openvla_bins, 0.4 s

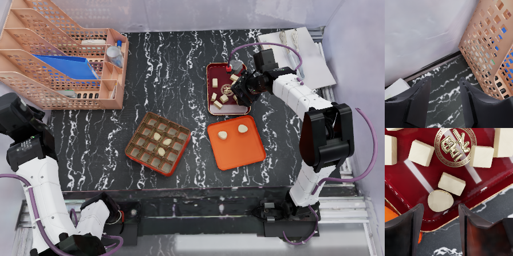R 195 -119 944, -42 4 91, 56 -77 30, 46. L -495 -27 702, -78 -29 55, 45 -88 17, 40. Camera 894, -1 -34 -94

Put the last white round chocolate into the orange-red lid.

128 129 132 128 128 128 127 128 128 128 128 128 128 111
